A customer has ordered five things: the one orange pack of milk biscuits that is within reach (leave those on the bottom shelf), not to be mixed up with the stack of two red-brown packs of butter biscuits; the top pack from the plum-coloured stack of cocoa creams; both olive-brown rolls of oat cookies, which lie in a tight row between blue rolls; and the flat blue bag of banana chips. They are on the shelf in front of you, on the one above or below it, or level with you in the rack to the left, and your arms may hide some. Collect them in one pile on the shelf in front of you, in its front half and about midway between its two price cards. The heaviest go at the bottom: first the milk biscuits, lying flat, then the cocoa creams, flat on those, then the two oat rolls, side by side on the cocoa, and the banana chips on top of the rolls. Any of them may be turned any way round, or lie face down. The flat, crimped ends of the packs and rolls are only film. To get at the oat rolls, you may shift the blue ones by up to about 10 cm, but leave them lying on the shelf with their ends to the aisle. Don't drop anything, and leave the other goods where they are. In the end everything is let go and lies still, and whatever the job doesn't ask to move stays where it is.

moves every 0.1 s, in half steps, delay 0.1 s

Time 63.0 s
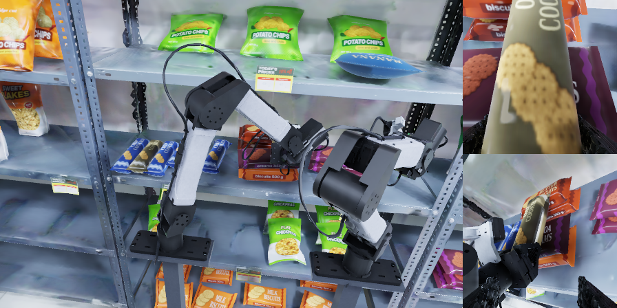C529 R589599448458524587573566517055 L548629482499554584600504499055

R498428496490546515500 L511514505503496496490
R494434497488546516500 L508514503502496496490
R496436497488546518500 L508514503502496496525
R502436496488548520500 L508516503502496498525
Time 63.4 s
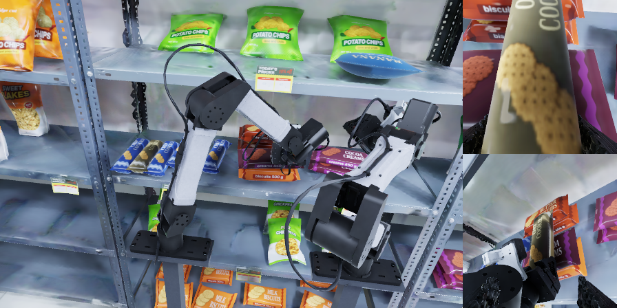C529 R584586447471525593572569504055 L549629482500553585600502499056

R505438495490548521500 L506514503502496498522
R507436495492550521500 L506520499
R514432496497550523496 L505504489494502503500
R518430498499552522500 L504484481494502501500
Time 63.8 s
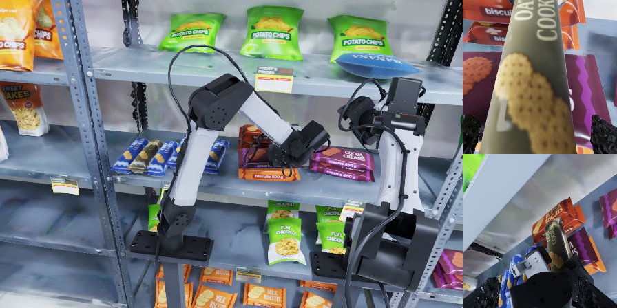C529 R578576446479528594565576492055 L550630483498550586600500502079

R526428501501554526500 L503466475494502503500
R529430507501554526500 L497456472494502503500
R533430508503554528500 L492448467
R531426508505554528500 L487440459
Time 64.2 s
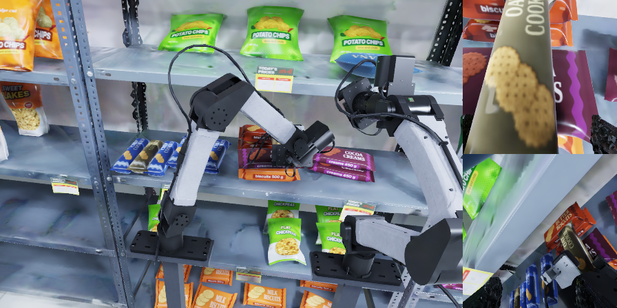C529 R574565445488528595554582482052 L552628480499551586600500501079

R529424507507554525500 L488432447
R527422505509554523500 L487432439
R525426503509556521500 L472440435
R524428499506558519500 L458448439494500503500
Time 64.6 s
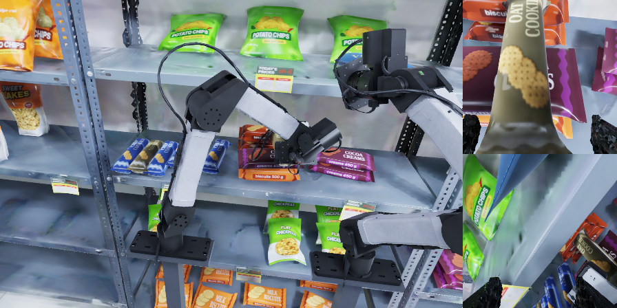C529 R572553446498527596542588476052 L553622472500551586600499500079

R522432497506558515500 L432462454493502505500
R522434495503558512500 L412478468491504505500
R529462492503548506500 L399498478489504509500
R537484491504538500500 L401512482487508510500
